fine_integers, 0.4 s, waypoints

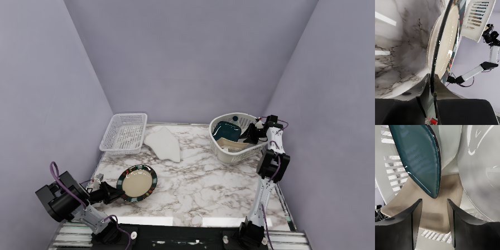R 528 -386 135, 51 52 -69, -10 -76 -65, 45. L 183 321 64, 62 -65 -44, 32 -31 90, 9. Camera -127 -23 902, 71 1 -71, 3 -100 2
52828,-38565,13540,-23850,3615,-6099,4520,18291,32146,6389,19073,7856,4660,878

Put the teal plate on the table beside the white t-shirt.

54041,-37550,12101,-23818,3647,-6127,5846,18619,32481,4483,19172,7842,4736,0
